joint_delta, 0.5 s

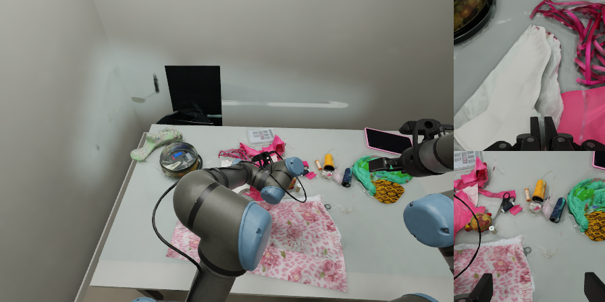R joints -74 -55 -111 -78 82 16, 378 -377 414, 47 -2 -88, -2 -100 1, 88. L joints -120 -126 -95 -47 129 -63, 583 7 52, 37 52 -77, 59 -77 -24, 9. Camera -48 73 961, 66 3 -75, 4 -100 0

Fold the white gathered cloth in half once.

L495492496515512489491
